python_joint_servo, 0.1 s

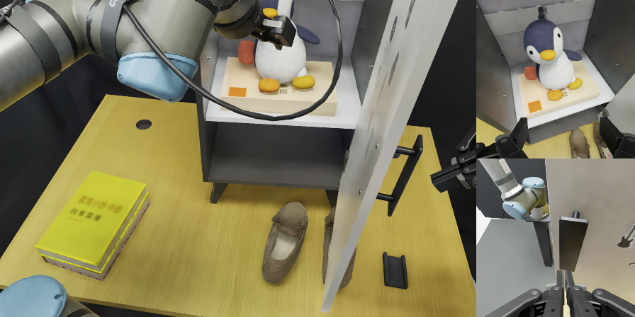R joints -62 -41 -122 -87 130 -60, 178 -214 533, -5 71 -71, 100 7 0, 5. L joints -113 -69 -109 -49 97 -6, 417 64 581, 69 -17 -71, -24 -97 0, 87. Camera -198 7 926, 69 9 -72, 14 -99 1
right.servo_j([-1.086, -0.719, -2.124, -1.522, 2.264, -1.040])
right.gripper.move(0.005)
left.servo_j([-1.964, -1.206, -1.908, -0.848, 1.685, -0.111])
left.gripper.move(0.087)

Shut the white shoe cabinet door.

right.servo_j([-0.964, -0.706, -2.150, -1.414, 2.212, -0.884])
right.gripper.move(0.002)
left.servo_j([-1.834, -1.148, -1.931, -0.907, 1.588, 0.001])
left.gripper.move(0.088)
